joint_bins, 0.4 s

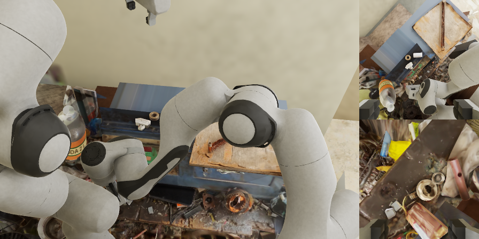R joints 41 39 36 -108 -58 136 29, 202 305 130, 29 7 -95, 73 63 27, 63. L joints -16 -24 -5 -89 -2 64 70, 313 168 717, 0 0 -100, -73 -68 0, 78. Camera -385 -14 1090, 69 9 -72, 13 -99 0

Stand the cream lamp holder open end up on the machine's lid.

141 149 120 156 131 114 140 205 128 128 128 128 128 128 128 255
